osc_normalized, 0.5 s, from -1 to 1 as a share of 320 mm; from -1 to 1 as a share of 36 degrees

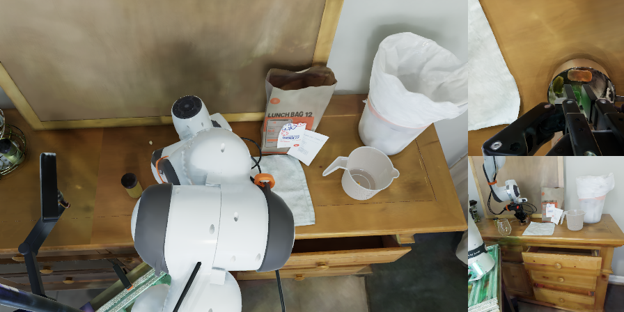R 315 386 795, 9 1 -100, -66 75 -5, 14. Camera 55 -67 1871, 28 35 -89, 79 -62 0

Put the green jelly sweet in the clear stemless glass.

[-0.003, 0.004, -0.002, 0.124, 0.169, 0.005, 1.00]
